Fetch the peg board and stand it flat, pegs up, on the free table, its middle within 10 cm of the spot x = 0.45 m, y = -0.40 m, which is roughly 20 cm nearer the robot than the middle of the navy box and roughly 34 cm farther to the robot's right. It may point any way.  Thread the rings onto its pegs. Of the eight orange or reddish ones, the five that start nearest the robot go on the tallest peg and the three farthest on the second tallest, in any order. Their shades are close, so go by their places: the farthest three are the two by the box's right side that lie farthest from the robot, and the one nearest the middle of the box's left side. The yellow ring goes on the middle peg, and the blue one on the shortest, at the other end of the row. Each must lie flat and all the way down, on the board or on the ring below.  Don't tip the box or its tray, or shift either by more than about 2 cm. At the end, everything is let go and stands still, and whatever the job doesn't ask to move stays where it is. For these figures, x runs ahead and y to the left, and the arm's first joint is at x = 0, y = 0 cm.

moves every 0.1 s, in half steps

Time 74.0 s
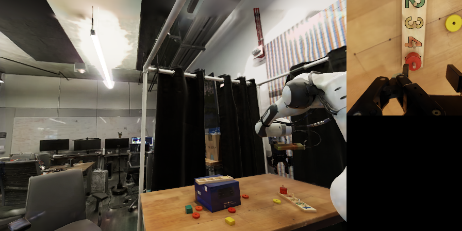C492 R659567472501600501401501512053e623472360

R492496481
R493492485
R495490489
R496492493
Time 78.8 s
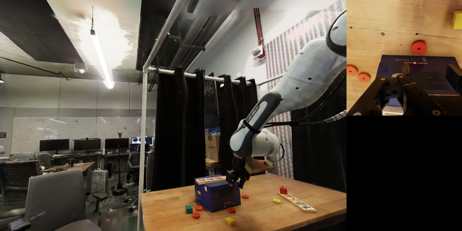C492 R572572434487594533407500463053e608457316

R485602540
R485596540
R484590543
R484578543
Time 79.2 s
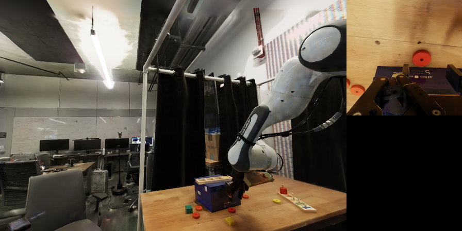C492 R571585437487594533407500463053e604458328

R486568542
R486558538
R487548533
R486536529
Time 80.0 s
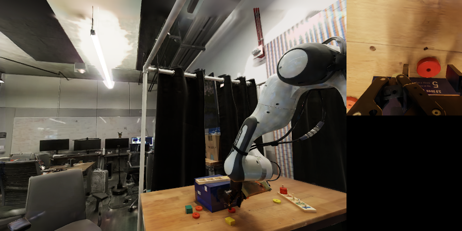C492 R570596442488594532407501464053e600461341

R485526519
R485526519
R486522517
R486516515
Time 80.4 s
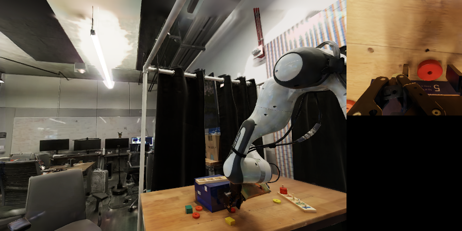C492 R570598443488594532407501463053e599462343

R488512514
R488510514
R489508512
R489508512
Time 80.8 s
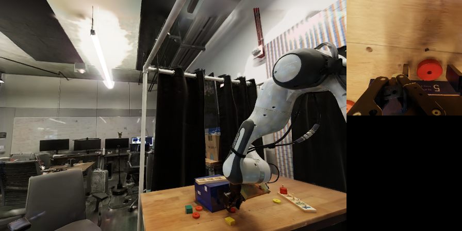C492 R569598443488594532407500463053e599463344

R491508511
R496508508
R500504506
R503502503
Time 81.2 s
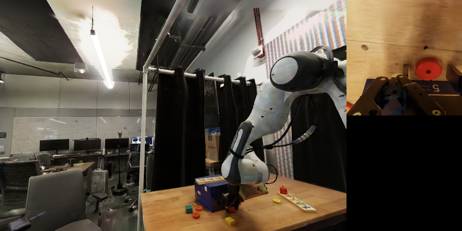C492 R568600444488594532407500463053e598463346

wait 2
R499498496
R499498496
R499498496
R501498497
R501498497
R501498497
R501498497
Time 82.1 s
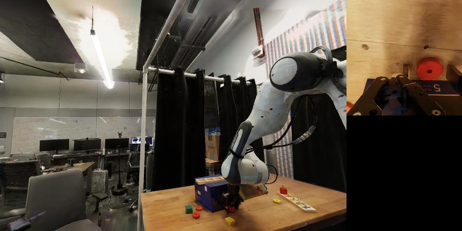C492 R568600445487594532407500463053e598463346

R501498497500500500460
R501498497500500500460
R501498497500500500460
R503500495500500500460
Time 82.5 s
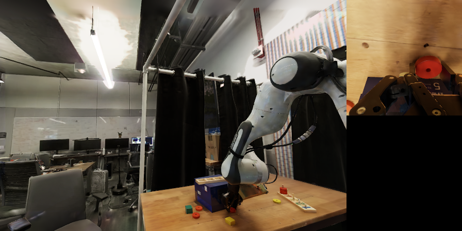C492 R568599445487594532407500463036e598463345

R505486488497500499464
R505470484497500499464
R526426475497500499464
R544388467
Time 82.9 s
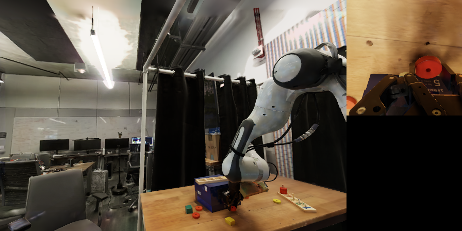C492 R570595444488594532407500463036e600462341

R569362466
R587352465
R600358465
R606370470
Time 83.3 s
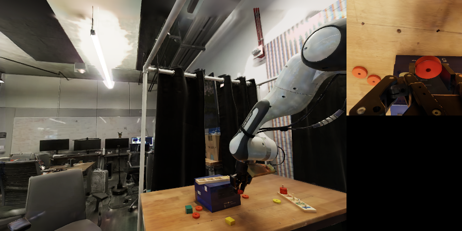C492 R581575443487594532407500464036e607457324

R576414475
R544454478
R518488484
R507504487
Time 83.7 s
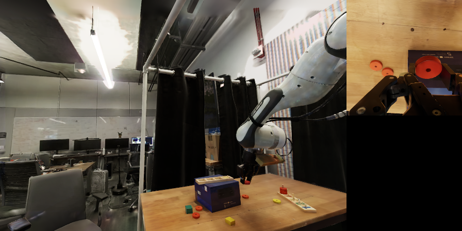C492 R588566440487594533407499464036e610457314

R506508492
R505504494
R504502499
R504500499
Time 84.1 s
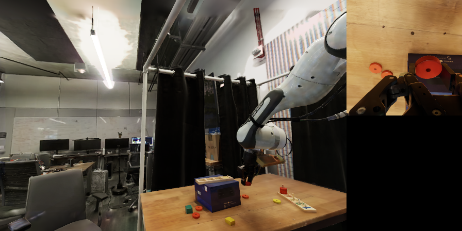C492 R589567439488594532407500463036e610457314

hold
hold
R499496503
R497496503
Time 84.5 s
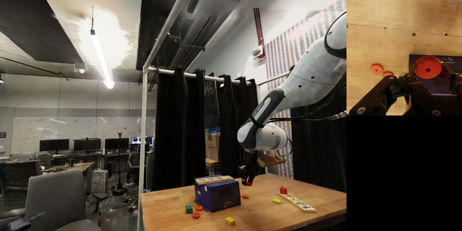C492 R589567439488594531407501463036e611457314

R497496503
R497496503
R496498501
hold
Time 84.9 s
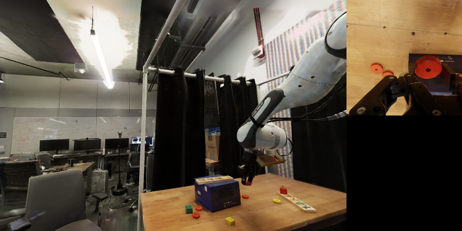C492 R589567440488594531407500463036e611457314

hold
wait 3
R513500515502504499490e497500509
R549498550502512499490e491500538
R604502600501526497490e484504584
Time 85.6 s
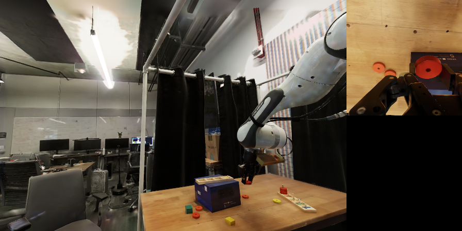C492 R592565442489594532406500466036e611457316

R670514651501538496490e486514636
R728534683499548496490e500530682
R674540645497536497490e504528656
R697560642496538499490e525546670
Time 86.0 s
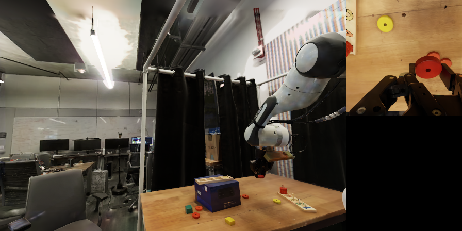C492 R621566461498594535401503487036e611459333

R713572633497538503490e550560669
R739578625499542504490e575574661
R678564594500530506490e564562620
R649562576500526508490e567562601
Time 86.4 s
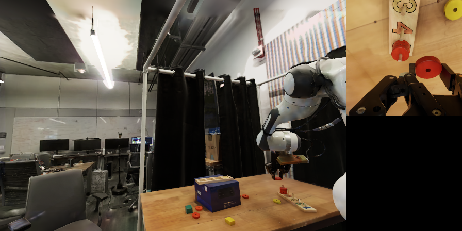C492 R655575475506594533400504506036e618466351

R593548557500518508490e551550570
R549530544502510508490e535534546
R520518530502506508490
R500510519502502508490
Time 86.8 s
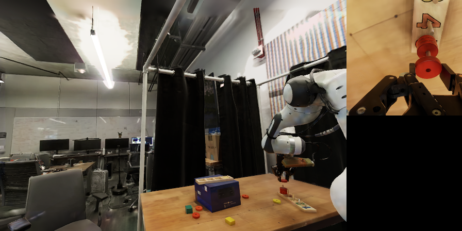C492 R664579480507594533401503512036e623471358

R491506513502502508490
R493506511502502506490
R496508508502502506490
R500508506
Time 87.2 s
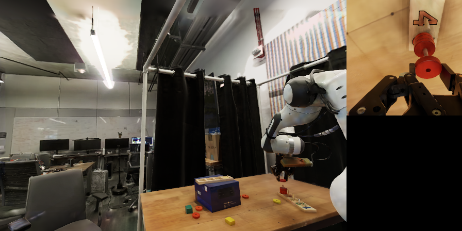C492 R663579481505594533401501513036e623471358

R501508504
R501504504
hold
hold
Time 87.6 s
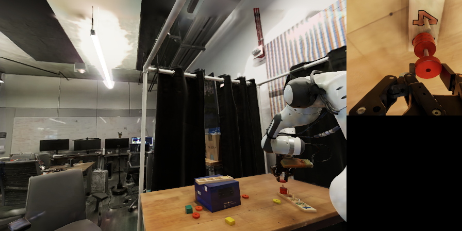C492 R664580481504594533401500514036e624472359

hold
hold
hold
hold
R499506496
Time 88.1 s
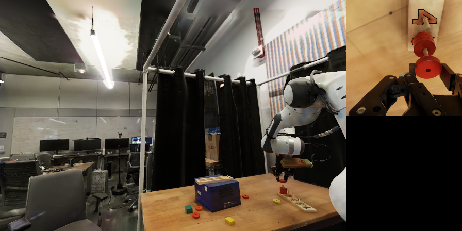C492 R663580481504594534401500513036e624472359

R499512496
R499516496
R499520496
R499516498
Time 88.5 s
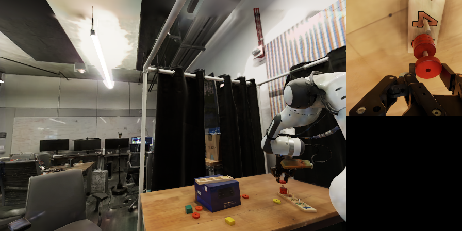C492 R663581481504594533401500513036e624472360

R499512498
R500506500
hold
hold
hold
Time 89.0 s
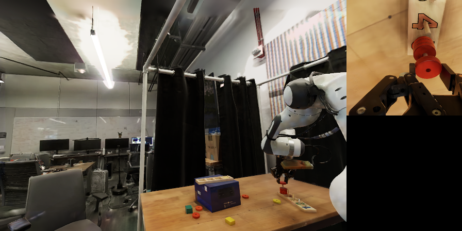C492 R663582481504594533401500513036e624472360

R500504500
R499508498
R499512496
R499512498
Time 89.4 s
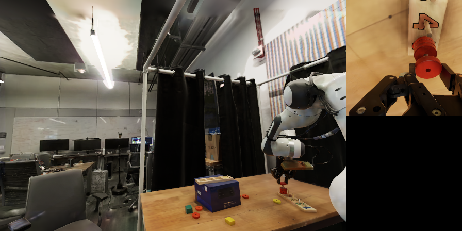C492 R663583481504594534401500513036e624473360

R499512498
R498510501
R498506501
hold
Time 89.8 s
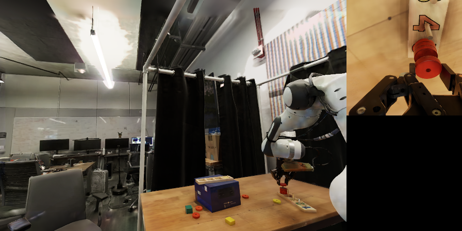C492 R663585481504594534401500513036e624473361

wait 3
R499510498
R499520498
R499524498
R500526500
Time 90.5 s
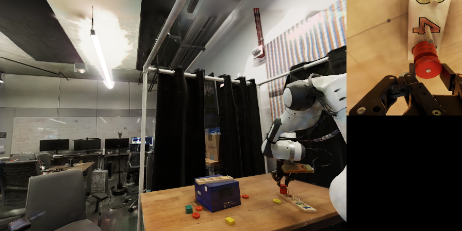C492 R663587481505594534401500513036e624474362

R500520500
R500514500
R500506500500500500516
R500504500500500500516
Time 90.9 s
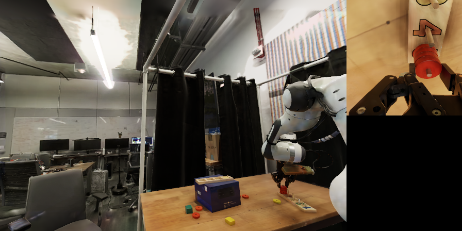C492 R663589481505594534401500513039e625474362

R500500500500500500516
R500494500500500500510
R500472500
R500448500
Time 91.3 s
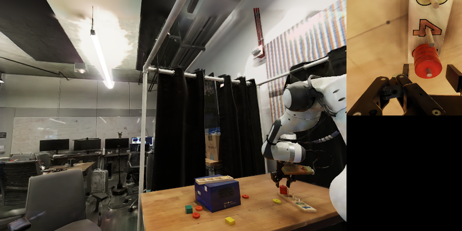C492 R663588481505594534401500513052e624474362

R481404493
R464370484
R437354471
R419350460494502502500
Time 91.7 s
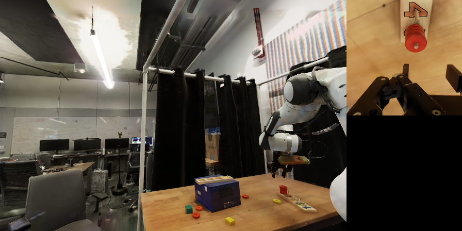C492 R658572482504593537401500511052e621469356

R430388457494504500500
R450428455492504500500
R477470461491506499500
R496494468491506499500
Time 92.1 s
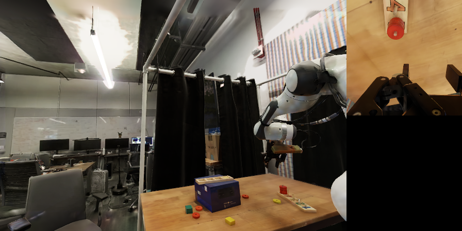C492 R650559480503593537400499510052e617464348

R502502474491506499500
R504502478493506498500
R505498482493506498500
R505498482493506498500
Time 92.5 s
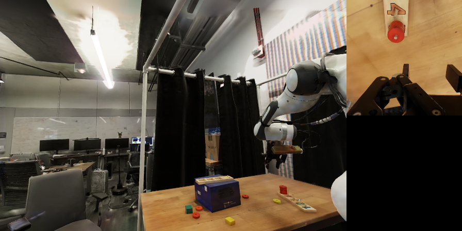C492 R650560478503593536401500510052e617464347

R504496484496506499500
R503494489
R500496492
R498498494
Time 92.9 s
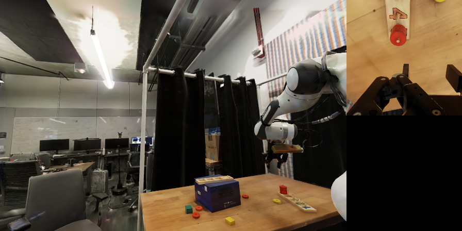C492 R651560477504594534401500513052e617463346

hold
hold
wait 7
R481500506498498501500e497502505
R426502512495492504500e487502506
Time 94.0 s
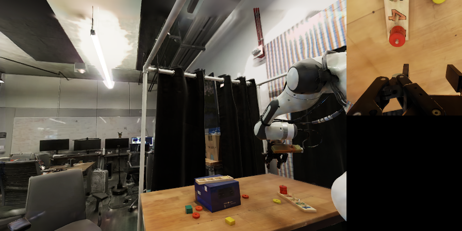C492 R649560476504594534401500512052e616463346

R344502517489484505500e471500509
R255500513483476507500e452500508
R181496496477468507500e439500506
R260492490482476503500e453500504
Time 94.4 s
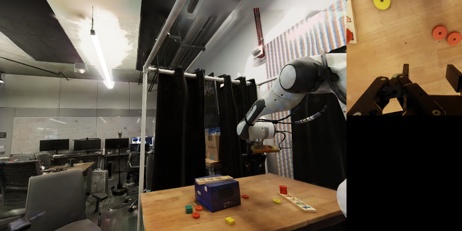C492 R612561477497597526400497499052e610463347

R242490464480474502500e449500499
R225492430477470499500e444500494
R293492440482478497500e457500496
R262490412482474495500e449500491
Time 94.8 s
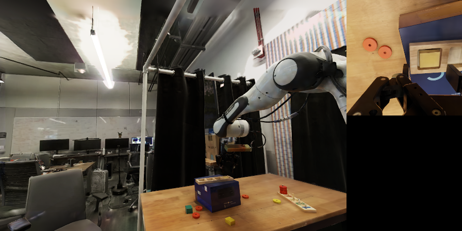C492 R572560468494599515401496485052e601463345

R257488382479472492500e447500485
R321488407483480493500e459502490
R318486391484478490500e458502486
R339486384486480490500e462502485
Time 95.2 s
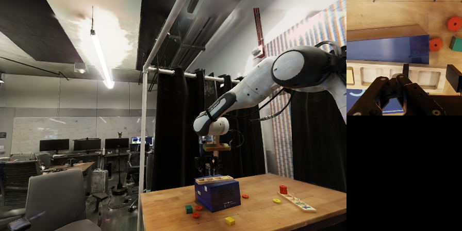C492 R539559450496600505404497472052e594463342

R355486383486480490500e464502484
R390488408491486490500e471502488
R443490451494492494500e484502495
R484492488
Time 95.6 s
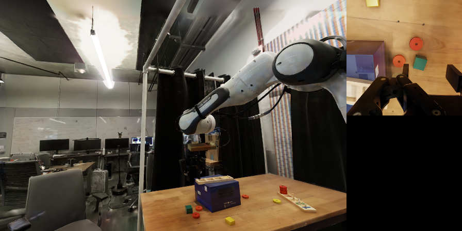C492 R522558435500600501406500465052e590462339

R506494506
R508496512
R502496508
R497496505
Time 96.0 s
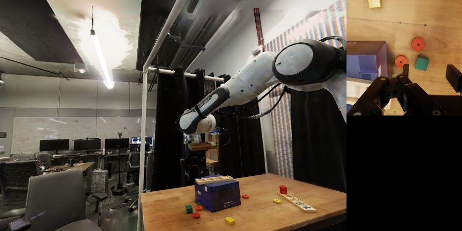C492 R523558435500600500406500466052e590462340

R497496505
R497500505
R497502505
R497506505
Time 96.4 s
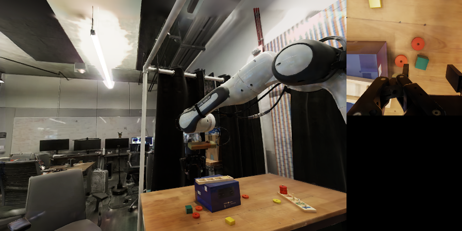C492 R523557436500600500406500466052e590463340

R497506503
R499504503
hold
hold
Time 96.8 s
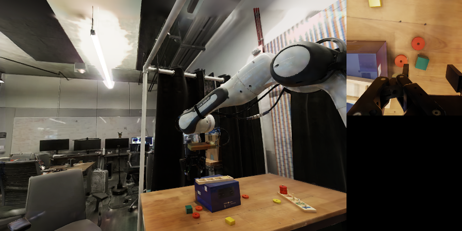C492 R523558436501600500406500465052e590463341

hold
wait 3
R501528497
R501558497
R501574497
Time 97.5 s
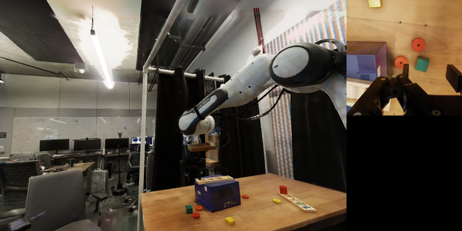C492 R523561436501600499406501465052e589463341

R498592501
R498600501
R498590501
R498592501
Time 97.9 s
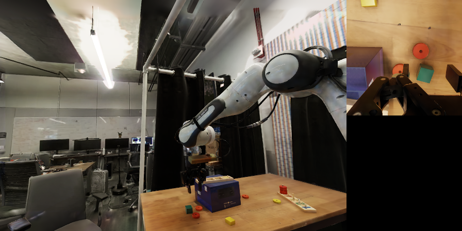C492 R523574436502600498406501465052e587466345

R498592501
R498584501
R500580500
R500572500
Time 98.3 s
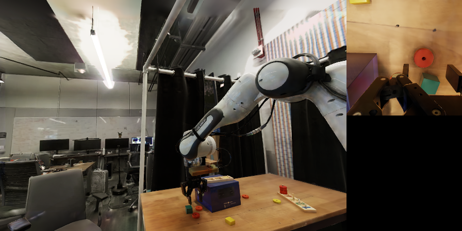C492 R523587435502600498406501465052e584468349

R500562500
R498552501
R498544501
R498532501505500503500
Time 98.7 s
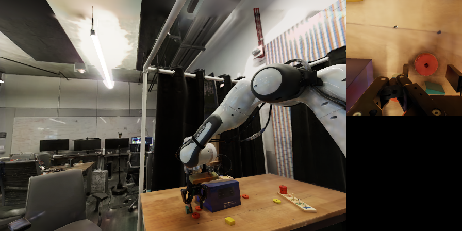C492 R522594435502600498407501465052e582470352

R500526500505502503500
R500524500505502503500
R500524500
R502522499
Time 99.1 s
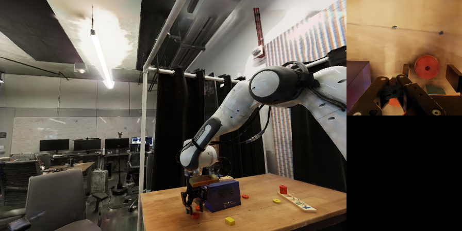C492 R522597435502600498407501464052e581471353

R502522499
R502522499
R500516500
R500512500
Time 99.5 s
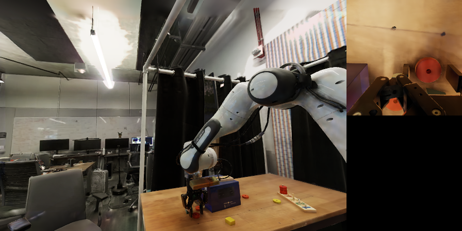C492 R522599435502600498407501464052e581472354

R500508500
R500506500
R500506500
R502504499
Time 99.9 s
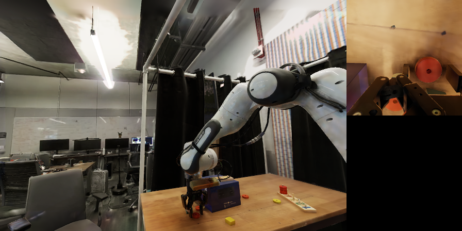C492 R522600436501600499407500464052e580472354

R503502497
hold
R502498499
R502496499
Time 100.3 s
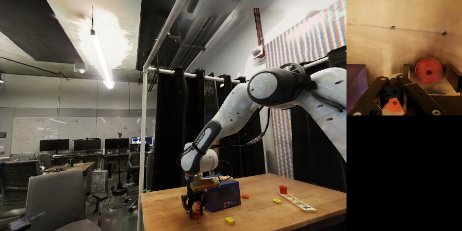C492 R522601436500600500406500465052e581472354

R503496497
R503496497
R501496497
hold
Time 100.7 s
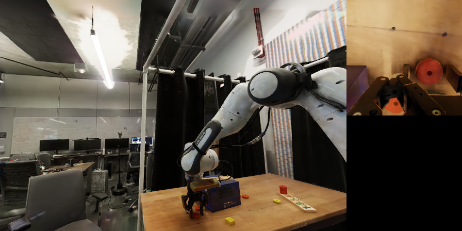C492 R522600435500600500406500465052e581472353

hold
hold
hold
R500500500500498500460
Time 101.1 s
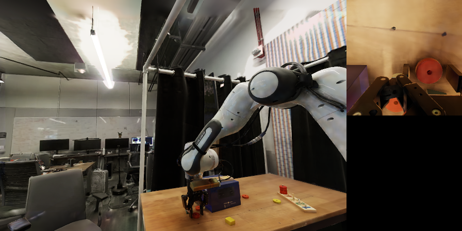C492 R522600435500600500406500465051e581472353

R500502500500498500460
R500502500500498500460
R500502500500500500460
R502486499500500500465
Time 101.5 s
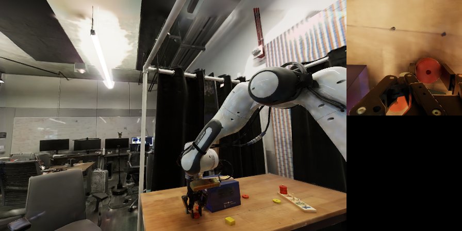C492 R522600435500600500406500465036e581471353

R502470499500500500465
R507422502500500500465
R513380502
R530350503
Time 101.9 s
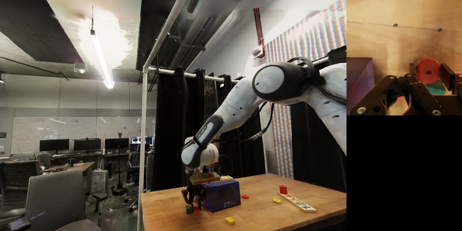C492 R523591436500600501406500466036e584469349

R542334508
R560338513
R573348519496496499490
R587362523496494499490
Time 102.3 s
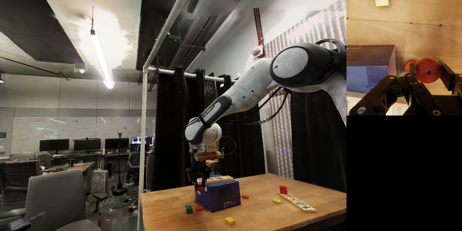C492 R531567438500600502405501467036e592462340

R592370528496494499490
R595376529496494499490
R595378529496494499490
R595378529496494499490
